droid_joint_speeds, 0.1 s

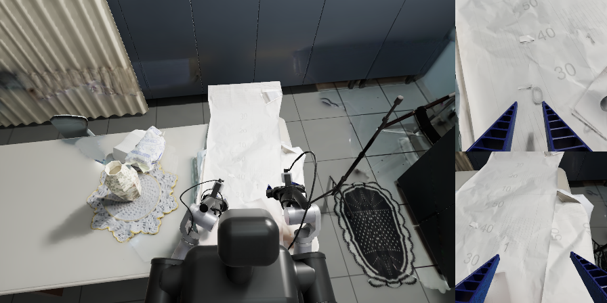R joints -12 -7 -7 -138 -14 88 -92, 441 -215 142, 80 13 -59, 14 -99 -3, 103. L joints -15 11 -21 -124 6 83 83, 417 63 57, 64 -27 -72, -41 -91 -2, 38. Camera -132 12 1323, 54 1 -84, -2 -100 -3

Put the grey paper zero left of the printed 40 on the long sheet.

[0.00, 0.00, 0.00, 0.00, 0.00, 0.00, 0.00, 0.00, -0.12, 0.27, -0.18, 0.01, 0.09, -0.03, -0.23, 0.64]
